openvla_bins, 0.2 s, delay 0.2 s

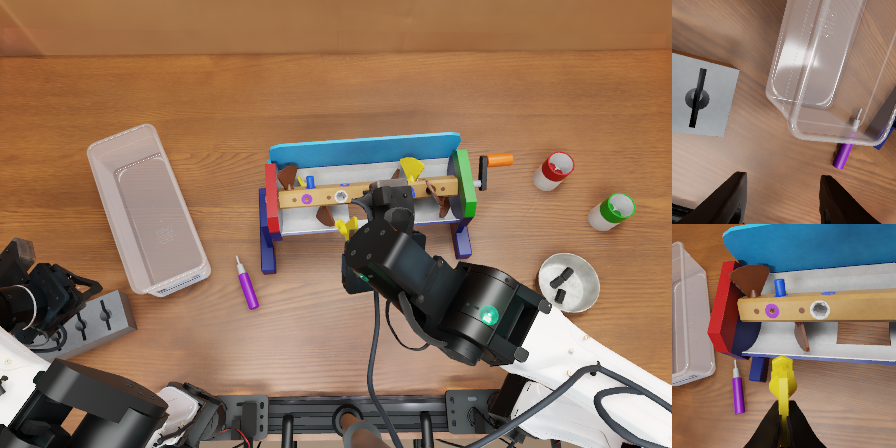R 27 18 655, -38 -33 86, 92 -10 37, 3. L -382 108 737, 27 -1 96, 69 -69 -20, 36. Camera 917, 1 -33 -94

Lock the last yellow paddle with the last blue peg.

127 124 146 121 139 146 0 88 146 133 109 118 137 85
